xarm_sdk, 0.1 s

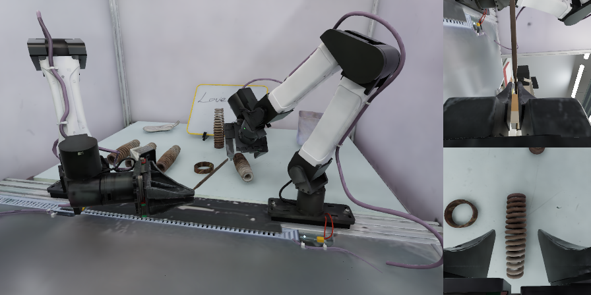R 223 -118 66, 76 25 -59, 32 -95 2, 74. L -194 -61 154, 40 -92 -3, -6 -7 100, 4. Camera -598 -197 403, 92 17 -36, 18 -98 0
right.set_servo_cartesian([222.9, -117.6, 66.2, 178.1, -53.5, 20.4])
right.set_gripper_position(742)
left.set_servo_cartesian([-194.4, -60.6, 153.8, 92.0, -4.8, 23.3])
left.set_gripper_position(41)

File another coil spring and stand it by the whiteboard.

right.set_servo_cartesian([221.9, -118.1, 45.5, 179.0, -54.3, 18.9])
left.set_servo_cartesian([-194.5, -60.6, 154.0, 92.0, -4.8, 23.3])
left.set_gripper_position(0)
